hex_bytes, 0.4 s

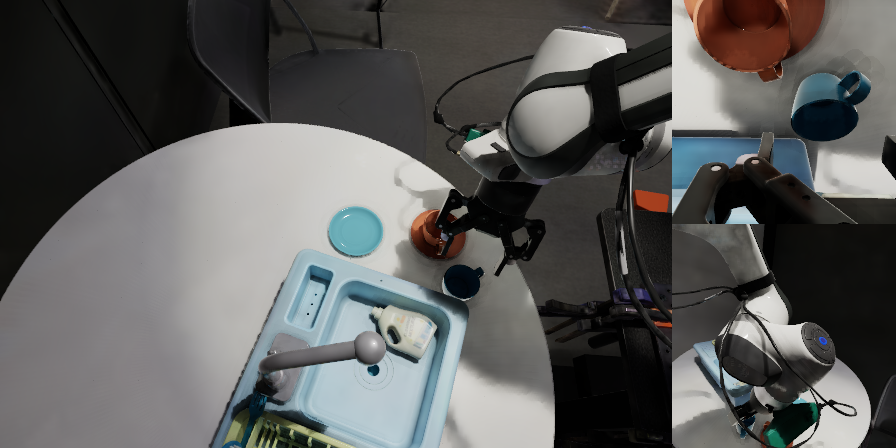R 211 640 255, -20 87 -45, 92 2 -38, 76. Camera 721, 0 89 45, 100 0 0

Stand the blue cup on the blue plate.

8017FE7F77FB7F6802196
